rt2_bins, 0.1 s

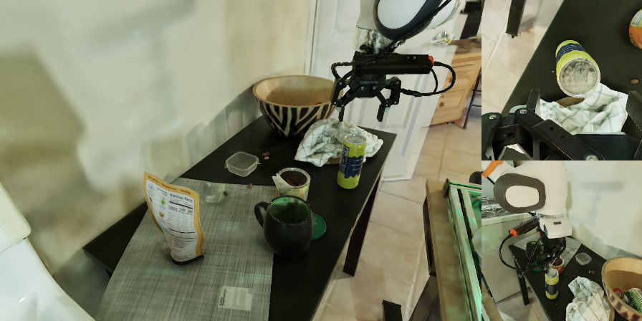R 332 -158 195, 0 0 -100, 94 35 0, 88. Camera 297 578 537, 37 -75 -55, -91 -42 -4

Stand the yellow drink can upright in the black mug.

0 128 129 120 128 128 128 1
